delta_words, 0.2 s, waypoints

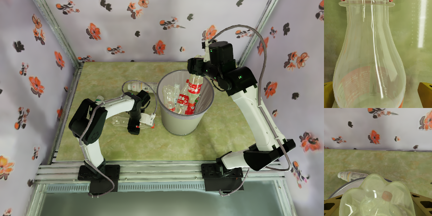R 151 536 533, -26 52 81, 97 16 20, 56. L -136 911 431, -1 100 -2, -13 -2 -99, 88. Camera 942, 0 86 51, 100 0 0

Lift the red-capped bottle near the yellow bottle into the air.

R down 40 near 3 tipnear 7 cw 4 tipright 2 close 6 L right 2 down 6 away 6 tipaway 1 tipright 1 close 11
